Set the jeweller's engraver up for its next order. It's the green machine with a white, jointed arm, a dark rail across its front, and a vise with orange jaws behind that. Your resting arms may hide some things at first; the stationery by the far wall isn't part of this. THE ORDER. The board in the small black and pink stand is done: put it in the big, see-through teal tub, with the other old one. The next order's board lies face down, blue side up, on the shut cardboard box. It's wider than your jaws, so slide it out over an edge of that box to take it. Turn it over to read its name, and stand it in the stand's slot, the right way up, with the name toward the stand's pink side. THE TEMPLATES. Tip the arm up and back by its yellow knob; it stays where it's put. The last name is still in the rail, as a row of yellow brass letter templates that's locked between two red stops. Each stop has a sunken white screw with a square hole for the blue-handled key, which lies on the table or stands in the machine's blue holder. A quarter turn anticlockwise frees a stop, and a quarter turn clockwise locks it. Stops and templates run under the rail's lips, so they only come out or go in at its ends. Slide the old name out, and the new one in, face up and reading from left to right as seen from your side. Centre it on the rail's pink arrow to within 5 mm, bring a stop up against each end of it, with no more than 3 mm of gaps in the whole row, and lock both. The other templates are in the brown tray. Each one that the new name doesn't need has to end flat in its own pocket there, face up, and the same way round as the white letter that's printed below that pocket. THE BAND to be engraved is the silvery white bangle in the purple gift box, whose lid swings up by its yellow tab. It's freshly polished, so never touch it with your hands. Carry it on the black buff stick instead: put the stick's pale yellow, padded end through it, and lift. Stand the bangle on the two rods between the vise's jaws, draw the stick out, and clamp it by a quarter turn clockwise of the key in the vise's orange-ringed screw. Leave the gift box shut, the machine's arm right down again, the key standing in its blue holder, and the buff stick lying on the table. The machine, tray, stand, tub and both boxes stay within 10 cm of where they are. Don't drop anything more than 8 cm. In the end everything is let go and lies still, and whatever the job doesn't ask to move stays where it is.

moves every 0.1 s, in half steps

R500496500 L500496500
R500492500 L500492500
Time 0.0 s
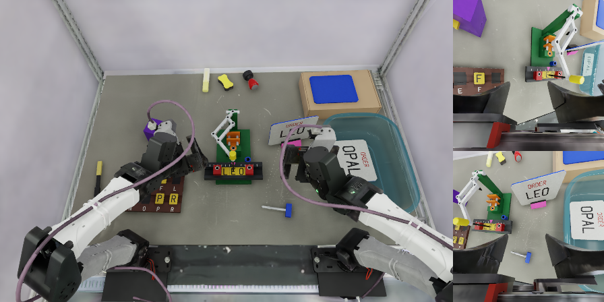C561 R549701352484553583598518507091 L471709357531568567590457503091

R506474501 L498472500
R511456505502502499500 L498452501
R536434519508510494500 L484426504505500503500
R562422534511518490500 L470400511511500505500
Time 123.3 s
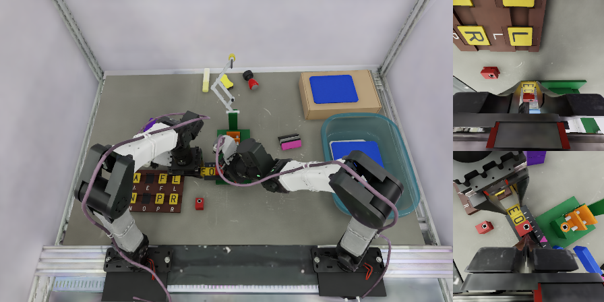C561 R493725357430557542551500586000 L473729358502600501500499600035

L498500500500500500490
L498500500500500500490
L496500499
L492500498
L480500499
L469500498
L449490497
L431480497499500504490
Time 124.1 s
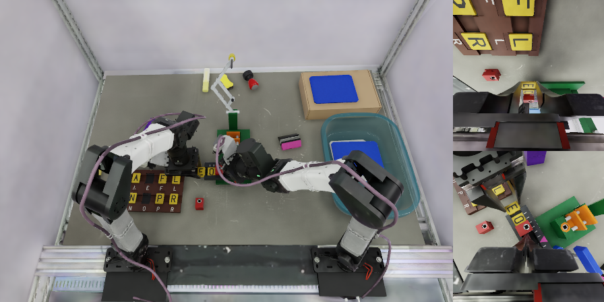C561 R493725357430557542551500586000 L470730358503600500500500600035

L402472498499502510490
L386460500503504513490
L364464501504506516490
L348472497504508517490
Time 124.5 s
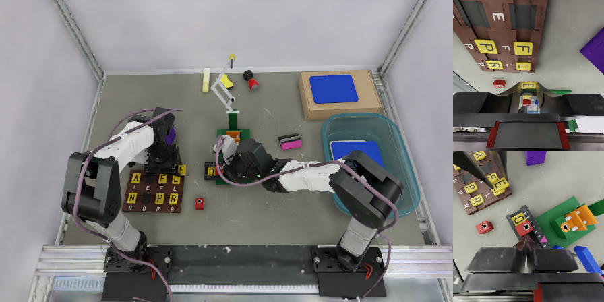C561 R493725357430557542551500586000 L452727359498600500497500600035

L349490495503510519490
L357500495501512519490
L387510496502514517490
L410514504507514514490
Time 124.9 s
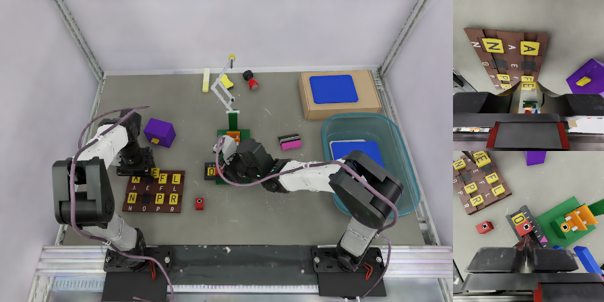C561 R493725357430557542551500586000 L432728356492600497496502600035

L444520509508514510490
L464524512508512508490
L482522516509510506490
L485522517509506506490
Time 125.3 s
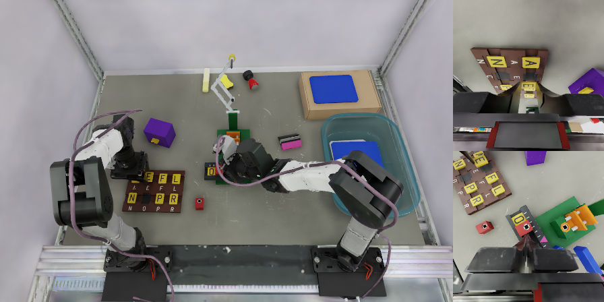C561 R493725357430557542551500586000 L427732355490599498501502600035

L488518515507502504490
L490514516507502504490
L490508516505500503490
L490504516505500503490
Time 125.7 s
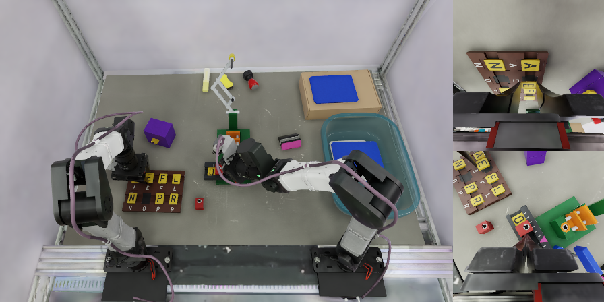C561 R493725357430557542551500586000 L427734355489599500502500600035

L490502514
L490500514
L491500512
L491500510
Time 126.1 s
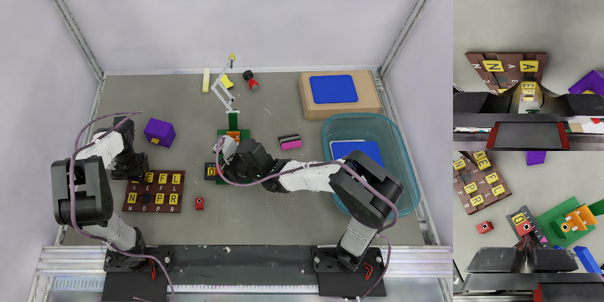C561 R493725357430557542551500586000 L427734356489599501502500600035

L494500509
L496498507
L499498506
L499496504
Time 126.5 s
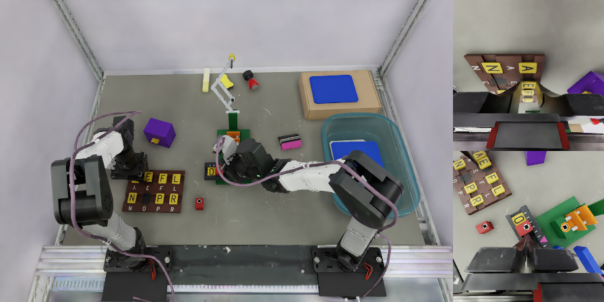C561 R493725357430557542551500586000 L426734357488599501502499600035

L499498504
L499496504
L499496504
L499496504
L501496504
L501496504
L501496504
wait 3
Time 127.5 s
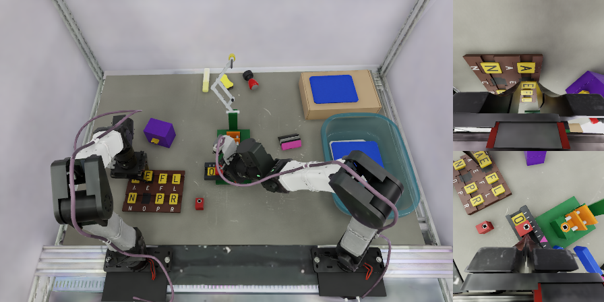C561 R493725357430557542551500586000 L426734358488599502502498600035

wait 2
L501502496
L501504496
L500506494
L500510494
L500512492
L500514492
L501516490
L501520490
L503520486
L508518485
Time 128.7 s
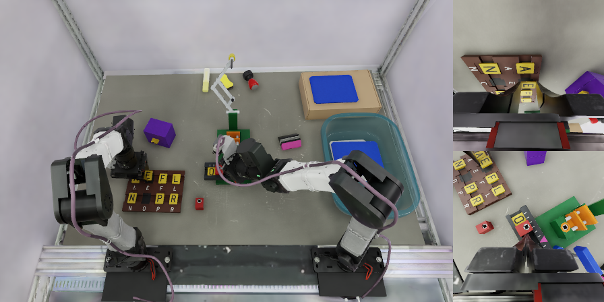C561 R493725357430557542551500586000 L426735358488599503502497600035

L510516486
L512514486
L512514486
L512514486
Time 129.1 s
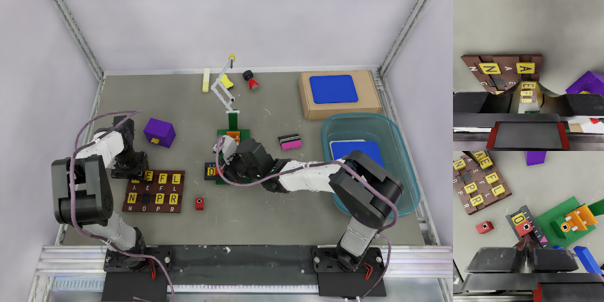C561 R493725357430557542551500586000 L426735358488599503502498600035

L510514486
L507514487
L505514487
L505510489
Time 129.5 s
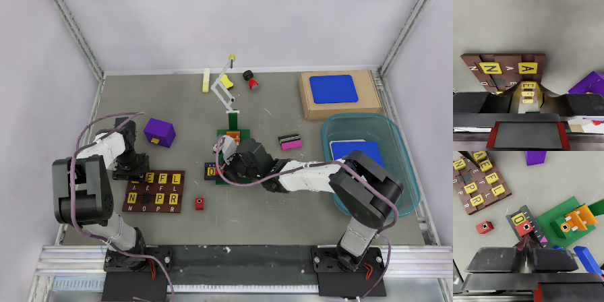C561 R493725357430557542551500586000 L427736356488599501502499600035

L503504495
L502502499
hold
hold
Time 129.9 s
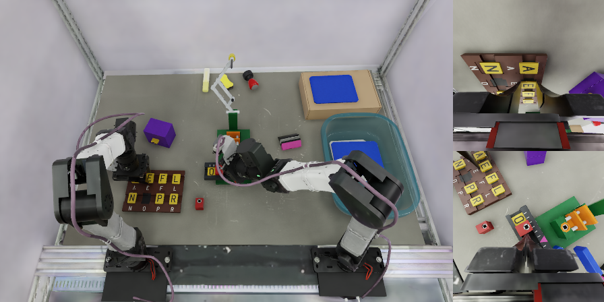C561 R493725357430557542551500586000 L427736356488599501501499600035

hold
L502502499
hold
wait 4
R498500500 L502502499500502500514
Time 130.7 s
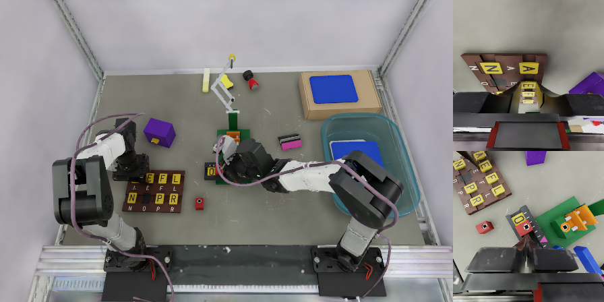C561 R493725357430557542551500586000 L427736356487599502501499600036

R496500499
R490500499
R484500500 L499496498498500500493
R477498502 L499488498
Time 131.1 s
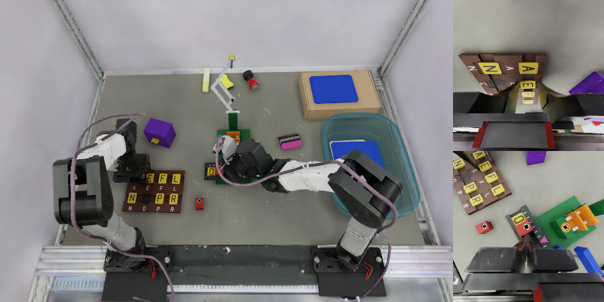C561 R493726357430558542551500586000 L427736356487599502501498600043

R471496501 L499480498498500500504
R471496499 L500462498498500500507
R475496500 L502446500500500500506
R479496501 L519442499499502498500
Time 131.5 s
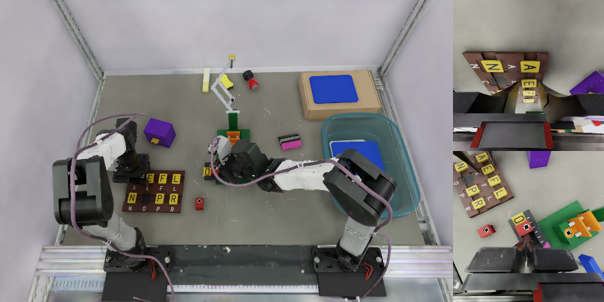C561 R490726357429557541550499587000 L428735355488599500501500600047

R481496501 L536440503
R484496500 L574446510504500493500
R486498499 L602452511503498488500
R488498499 L635452511502496484500
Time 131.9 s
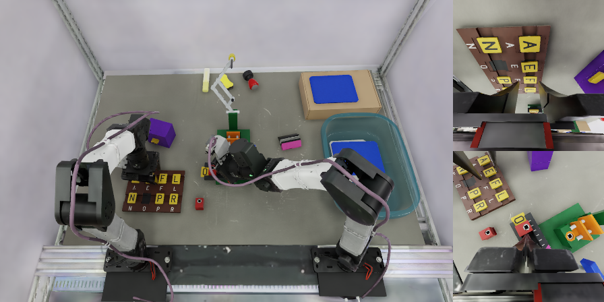C561 R488725357429557541550500587000 L439731355489599500505500600047

R490498498 L655452514503492480500
R492498498 L653454514501488480506
R494498499 L644464511499486481506
R494498499 L612472508496484484505
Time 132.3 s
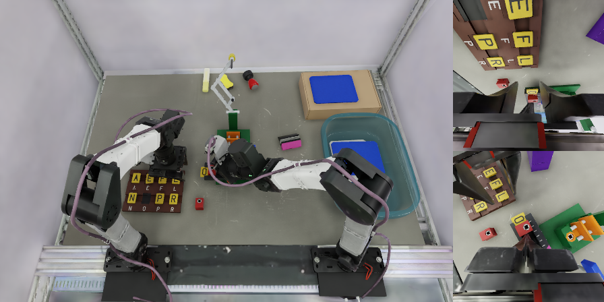C561 R488725357429557541550500587000 L462726356496600503507498600052

R494498499 L589476508495486486500
R494498499 L558482508496486491500
L537490509496490493500
L521498507497492495500
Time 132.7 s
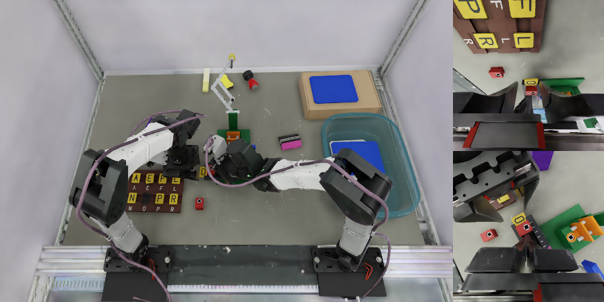C561 R487725357429557542551500586000 L471726356499600501503499600053

L515500508497494495500
L514500510500496494500
L514504510
L514508510
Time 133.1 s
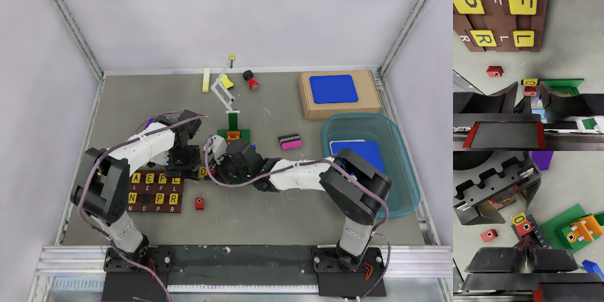C561 R487725357429557542551500586000 L471726357500600501501499600053

L513512505
L512516503
L510516501
L508512500
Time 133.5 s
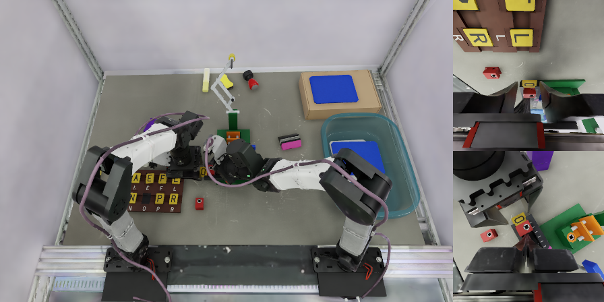C561 R487725357429557542551500586000 L472729357500600502501498600053

L508508500
L506504500
L506502501
L504502499
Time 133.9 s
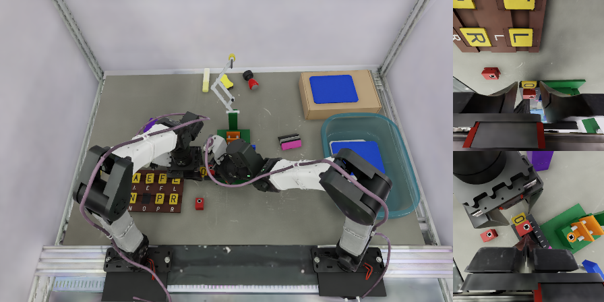C561 R487725357429557542551500586000 L473729357501600502501498600053

L504502499
L504502499
hold
hold
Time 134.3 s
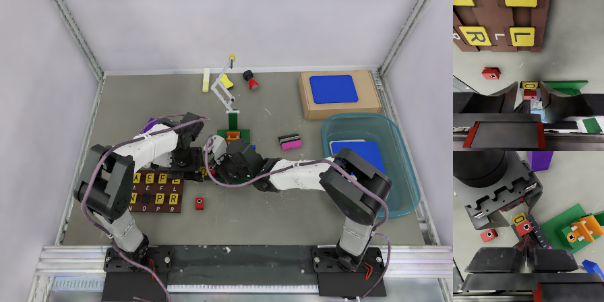C561 R487725357429557542551500586000 L473730357502600500501500600053

L501496504
L499496504
L499496504
L499496504
L499496504
L499496504
L500494506
L502492509
L500494508
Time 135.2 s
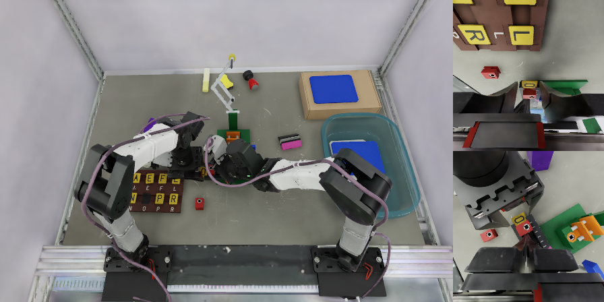C561 R487725357430557542551500586000 L474730357502600500501500600053

L501496504
L501496504
L501496504
L501496504
L501498504
